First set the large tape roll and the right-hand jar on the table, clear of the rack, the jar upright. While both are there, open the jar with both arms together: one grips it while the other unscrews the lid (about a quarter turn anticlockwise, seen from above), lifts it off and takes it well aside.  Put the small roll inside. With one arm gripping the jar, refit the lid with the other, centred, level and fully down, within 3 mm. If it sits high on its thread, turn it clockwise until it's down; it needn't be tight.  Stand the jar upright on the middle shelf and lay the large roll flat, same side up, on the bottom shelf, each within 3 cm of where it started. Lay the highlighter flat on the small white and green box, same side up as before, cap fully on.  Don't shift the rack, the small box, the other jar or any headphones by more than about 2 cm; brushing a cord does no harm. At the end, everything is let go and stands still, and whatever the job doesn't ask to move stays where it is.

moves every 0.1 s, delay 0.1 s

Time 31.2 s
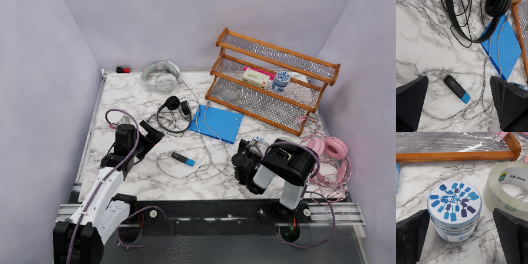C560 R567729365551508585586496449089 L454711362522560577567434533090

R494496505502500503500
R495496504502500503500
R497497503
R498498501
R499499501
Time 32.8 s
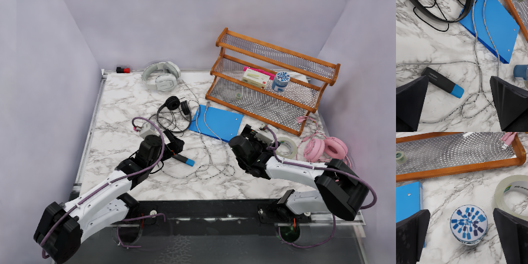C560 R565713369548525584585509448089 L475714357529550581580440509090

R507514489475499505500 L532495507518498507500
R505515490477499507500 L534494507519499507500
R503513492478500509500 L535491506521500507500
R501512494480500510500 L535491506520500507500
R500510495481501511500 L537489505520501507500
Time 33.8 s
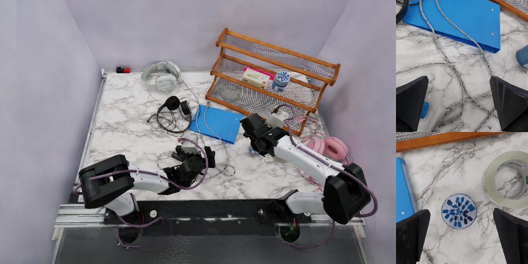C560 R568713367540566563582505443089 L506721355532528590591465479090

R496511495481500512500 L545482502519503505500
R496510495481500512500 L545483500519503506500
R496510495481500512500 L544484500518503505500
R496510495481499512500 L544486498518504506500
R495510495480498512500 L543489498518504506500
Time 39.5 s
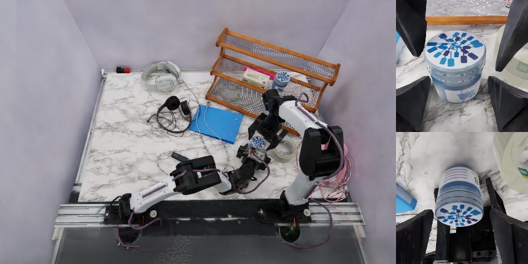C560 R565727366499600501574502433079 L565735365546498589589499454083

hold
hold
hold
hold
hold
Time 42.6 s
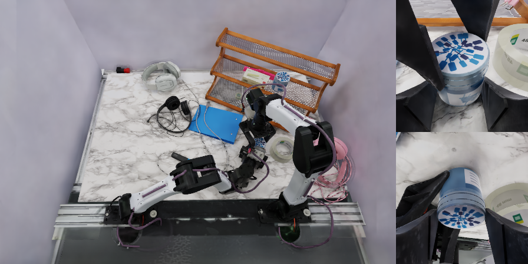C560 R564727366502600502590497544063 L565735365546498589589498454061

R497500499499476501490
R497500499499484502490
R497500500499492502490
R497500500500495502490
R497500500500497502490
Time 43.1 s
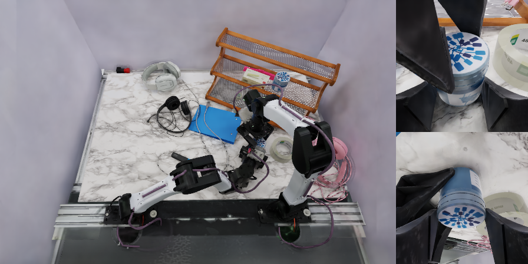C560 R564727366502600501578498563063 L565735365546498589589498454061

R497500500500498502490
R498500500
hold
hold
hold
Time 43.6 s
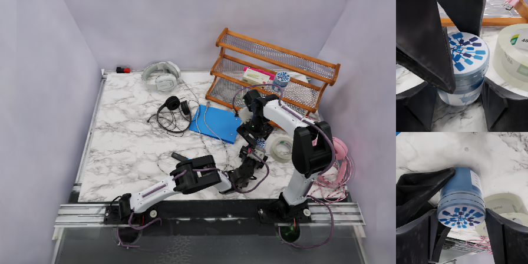C560 R564727366502600501576498564063 L565735365546498589589498454061

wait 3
R499492499
R499484499
R500476502
R502467506
R517467506500503501490
R531472506501505501490
R538479504501506499490
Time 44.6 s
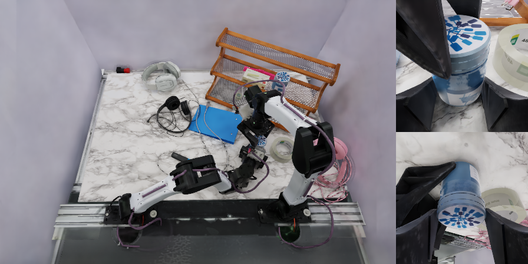C560 R565722366501600500577500564063 L565735365546498589589498454061

R540482491501507498490
R536484481502506498490
R536487472502507498490
R535489465502508498490
R532491463501509498490
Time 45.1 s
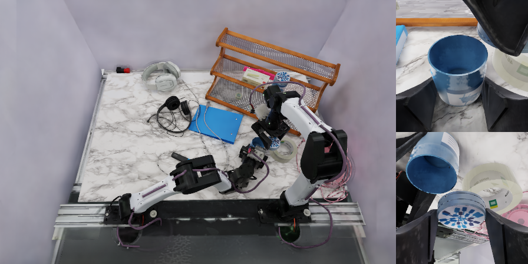C560 R578719361500600499583500556063 L565735365546498589589498454061

R528493460501508498490
R519493473501506498490
R520494472501506498490
R521495470501506498490
R525497461500508498490
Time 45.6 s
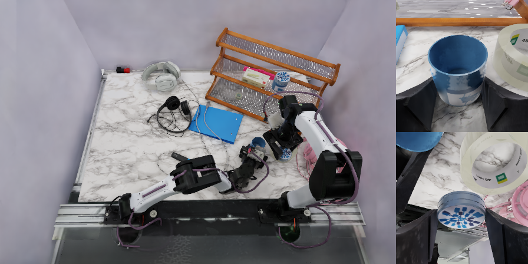C560 R586718348500600500588500548063 L565735365546498589589498454061

R520494471500506498490
R519496472500506498490
R520501469499506498490
R523506460498507498490
R520516467499506498490
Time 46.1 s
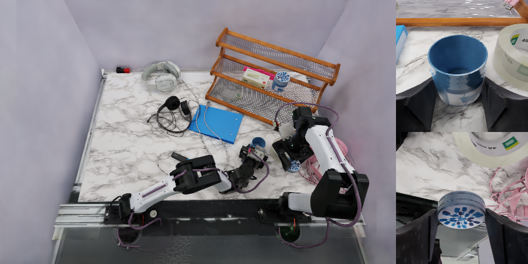C560 R593719336500600501592500539063 L565735365546498589589498454061

R514525478500503498490
R510533488
R509527498
R509521506503500497490
R508517510504500497490
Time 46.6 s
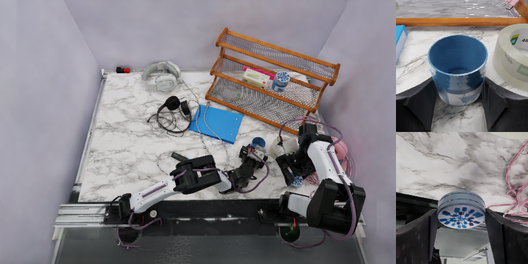C560 R596729325500600497593501536063 L565735365546498589589498454061

R507517508502501497490
R506515506501501497490
R506512506502501497490
R506509505502501497490
R506507505501501497490
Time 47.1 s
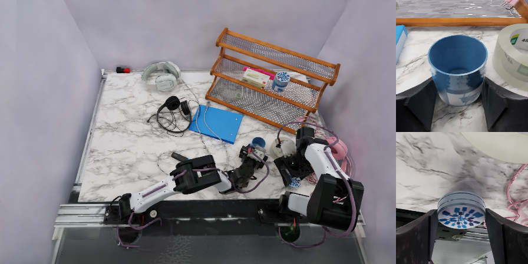C560 R597736326500600499593500536063 L565735365546498589589498454061

R506506504501501497490
R506507504
R505507502
R505504502
R505502502
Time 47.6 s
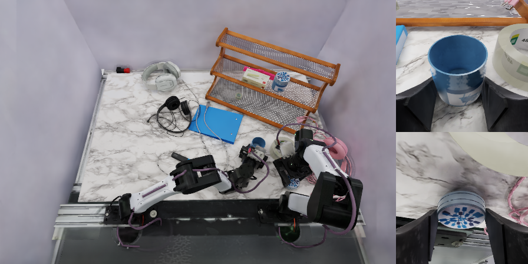C560 R597739327500600500593500536063 L565735365546498589589498454061

R506500503500501498526
R505499502499501498526
R505499501499501498525
R505499501
R505498502
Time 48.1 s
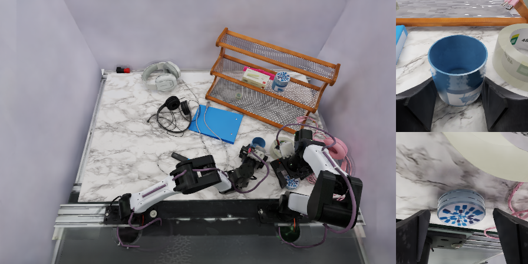C560 R597740327500600500593500536088 L565735365546498589589498454061

R505498502
R504498502
R504497503
R503497503
R502497503
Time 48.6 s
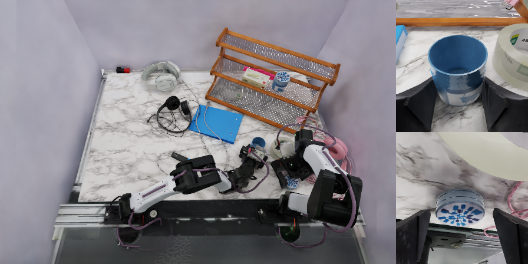C560 R597740327501600499594499535088 L565735365546498589589498454061

R501498503
hold
hold
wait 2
L499486498
L498472496
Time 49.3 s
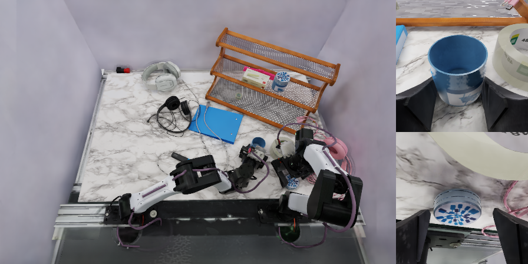C560 R598739328502600500594498535088 L565735365546498589589498454061

R497485501 L490468492
R495470502501500500500 L482465489
R493458502502501500500 L479462487501499494490
R485462509507503501500 L474462486501498492490
R477470513510506502500 L469463486500498490490
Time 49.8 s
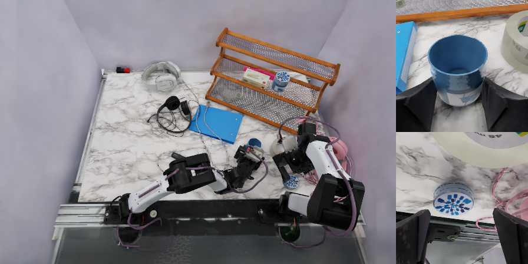C560 R598731332503600505593495536088 L558734363547506588588507453061

R476482513509507503500 L471465489501498488490
R474487520512509504495 L469466490500498487490
R474489528515510505495 L468467491501498486490
R477490528515510504500 L472466492501497485490
R476489535519510504500 L471464492501497484490
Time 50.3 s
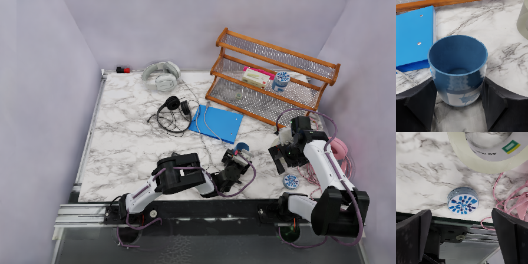C560 R590724338502599517594492533084 L543734357547513587587510452061

R475487541522511504500 L470464492501497484490
R478488538520510504500 L473466493501498485490
R478487541522511504494 L472465493501498485490
R478486544523512504494 L471466493501498484490
R479486541522510504500 L473469494502497485490
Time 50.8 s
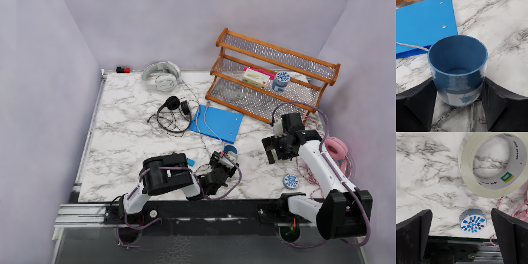C560 R582722348501594534596490525081 L530732353547516587587509451061

R478487544523510504500 L471470494502497485490
R478488546524511504500 L471470495501497485490
R480490541521510504500 L473471496501497486490
R478492542522510504494 L471470495501497486490
R479494543522511505494 L471471495501497486490
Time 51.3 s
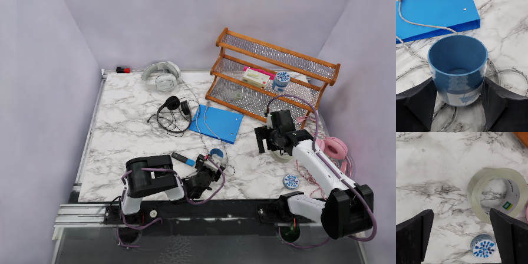C560 R574718362502584554598487517078 L516731348547519586587507451061

R480496538520510504500 L472477495501497488490
R479497540521511505500 L484478499502497488490
R478496542523511505500 L498478503503497488490
R481496538522510505500 L503480504503497489490
R480496540523510505494 L503480504503497489490
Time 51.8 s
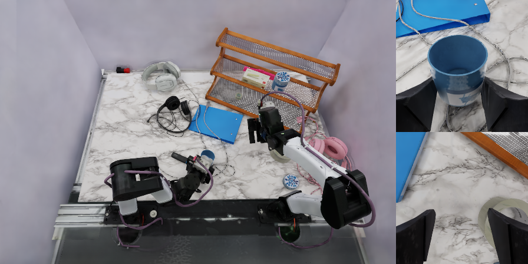C560 R566718375505572570599486507073 L507729346548520586587505450061

R479494542525511506494 L503480505503497489490
R481493538523510506500 L503480505503497489490
R479494538524510506500 L503480505503497489490
R479491540526510507500 L502481504503497490490
R481491536524509507500 L501484504502497492490
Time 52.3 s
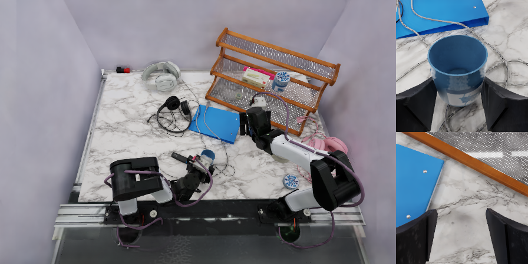C560 R559719387509556582599487498068 L508728346548518586587503451061

R479492537524509507495 L500488503502497494490
R479488539526510508494 L500493502501498496490
R481487535525509507500 L500498501
R481485540525508508500 L500502500
R482478544526508508500 L500503500
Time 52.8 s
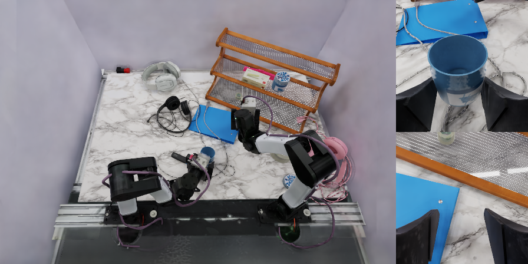C560 R552725399515541590599488489063 L508724347547512588588497453061

R482475548526507508500 L500504500
R487477535521505507500 L500504500
R493481527516503506500 L500504500
R497482523513502505500 L500504500
R499485525511502504500 L500504500
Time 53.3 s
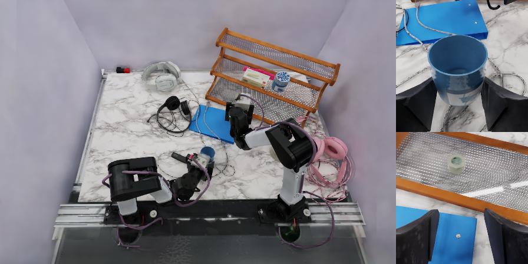C560 R547725412518525595598495483063 L508723347547512588588496453061

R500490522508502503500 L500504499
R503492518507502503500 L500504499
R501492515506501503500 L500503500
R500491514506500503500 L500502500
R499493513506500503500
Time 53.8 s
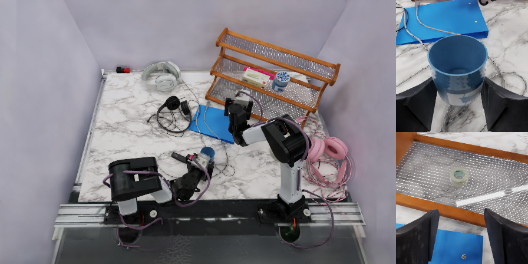C560 R547725418520521596598496480063 L508724347547512588588497453061

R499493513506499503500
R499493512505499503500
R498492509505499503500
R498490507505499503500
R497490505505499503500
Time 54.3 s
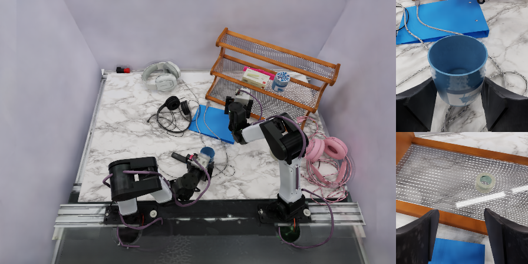C560 R548726421521521596598497480063 L508724347546513588589497454061

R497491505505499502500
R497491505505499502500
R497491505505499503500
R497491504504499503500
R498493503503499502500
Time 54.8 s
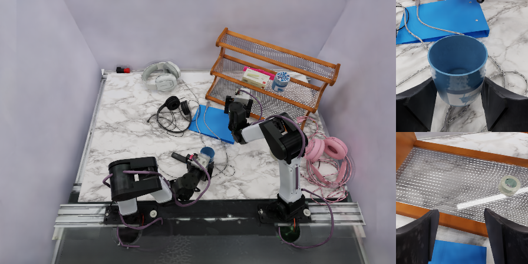C560 R547725422520519596598498480063 L508724347546513588589498454061

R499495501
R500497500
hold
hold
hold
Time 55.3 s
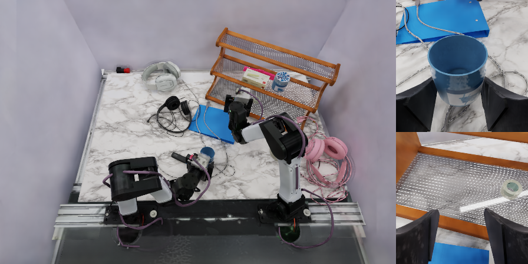C560 R547723422519517597598500481063 L508724347546513588589498454061

R516500496501506500500
R527500493502511499500
R536500491503514499500
R531502489502513499500
R528501489502512498500
R524500489502511498500
R524501489502511498500
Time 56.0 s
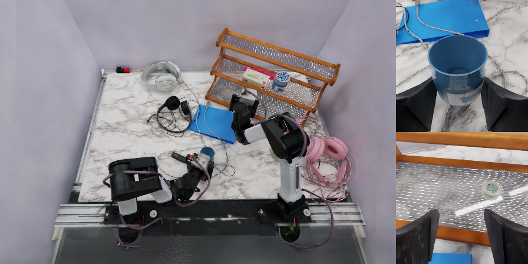C560 R555723422530513595595501470063 L508724347546513588589498454061

R524503489501510498500
R521503490500509498500
R518505490499508498500
R517505490499507498500
R516506490499507498500
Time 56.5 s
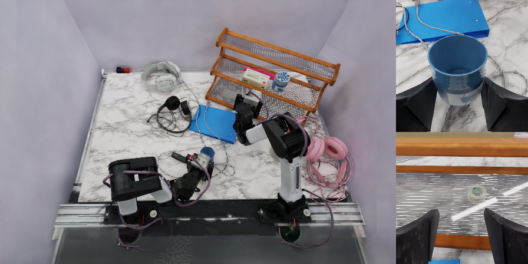C560 R561721421537510592593502462063 L508724347546513588589498454061

R517507490499507498500
R514507491498506498500
R511508491498505498500
R508509491497504498500
R507509491497503498500
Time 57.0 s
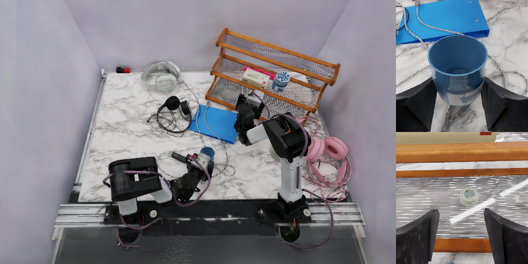C560 R564721420541508591591503458063 L508724347546513588589498454061

R506509491497502498500
R506509492497502498500
R505508493497502498500
R503503496
R501502498
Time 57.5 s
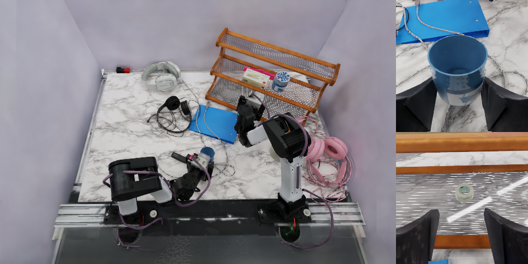C560 R565722419543509590590501456063 L508724347546513588589498454061

hold
hold
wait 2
R504505508
R509510517
R513514524
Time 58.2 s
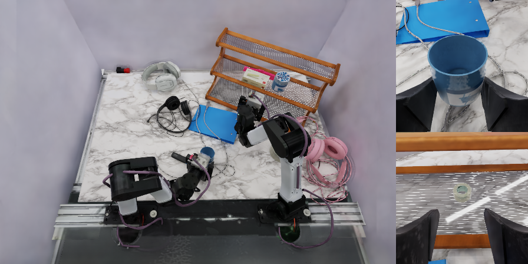C560 R566723418545510589589500455063 L508724347546513588589498454061

R512513529501498500500
R507507526503497500500
R501502524504496501494
R498499522505496502494
R498497521505497502500
